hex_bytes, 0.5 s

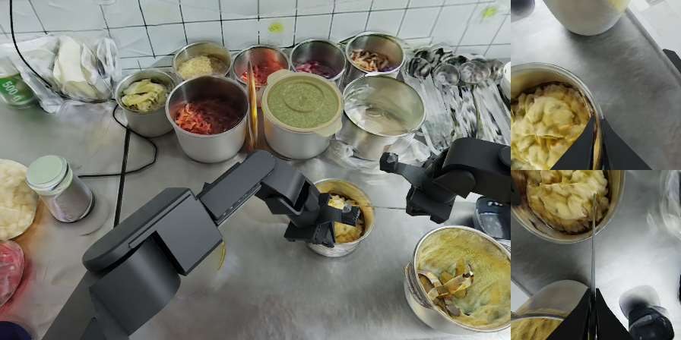R 297 648 345, -12 99 7, 50 0 86, 5. L 145 709 307, 56 79 -25, -41 0 -91, 7. Camera 790, 0 83 56, 100 0 0

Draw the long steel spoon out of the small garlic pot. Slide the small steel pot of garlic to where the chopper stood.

75B8076C28027FC800FFF80F80480680A8127F1FFF
